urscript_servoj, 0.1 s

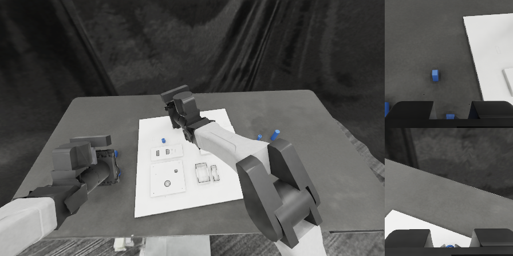R joints 26 144 110 8 0 0, 604 43 35, 81 39 -43, 44 -90 1, 12. L joints -1 94 46 3 0 -1, 387 242 26, 71 -1 -71, -1 -100 1, 9. Camera 157 -11 544, 61 -2 -79, -6 -100 -2
servoj([0.4531, 2.5047, 1.9264, 0.1400, 0.0026, -0.0067]) # right
rq_move(214) # right
servoj([-0.0233, 1.6326, 0.7995, 0.0510, -0.0035, -0.0183]) # left
rq_move(223) # left

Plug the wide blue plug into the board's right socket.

servoj([0.4540, 2.5146, 1.9314, 0.1417, 0.0087, -0.0039]) # right
rq_move(255) # right
rq_move(255) # left
